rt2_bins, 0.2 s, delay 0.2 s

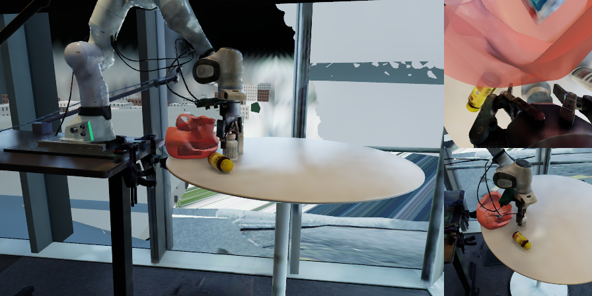R 573 -90 51, 0 -2 -100, 34 94 -2, 88. Camera 728 -1220 289, -16 97 -21, 99 16 0

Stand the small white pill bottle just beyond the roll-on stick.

0 128 128 129 128 129 127 116
